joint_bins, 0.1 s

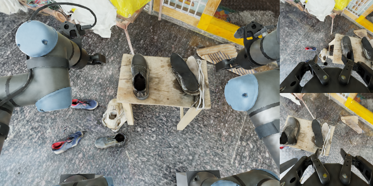R joints -79 -74 -111 -67 90 1, 465 -350 741, 29 4 -96, 15 -99 0, 77. L joints -83 -76 -113 -59 83 1, 492 191 740, 38 -9 -92, 4 -99 11, 88. Camera 134 7 1292, 39 -2 -92, -3 -100 1

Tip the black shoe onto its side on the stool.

128 128 128 128 128 128 225 112 118 127 138 132 111 255
